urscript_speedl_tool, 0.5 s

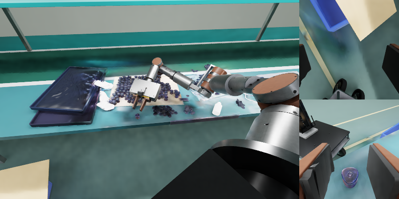R -56 514 493, -35 43 -83, -92 3 40, 31. L -658 617 50, -15 97 18, 24 -15 96, 72. Base. Head -35 43. Camera 582, 0 68 73, 100 0 0

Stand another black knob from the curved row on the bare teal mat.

speedl(in_tool([0.000, 0.002, -0.009, 0.00, -0.19, 0.34]), a=5) # right
rq_move(146) # right
speedl(in_tool([0.000, 0.000, 0.000, 0.00, 0.00, 0.00]), a=5) # left
rq_move(1) # left
set_base([0.000, 0.000, 0.000])
set_head([0.00, 0.00])
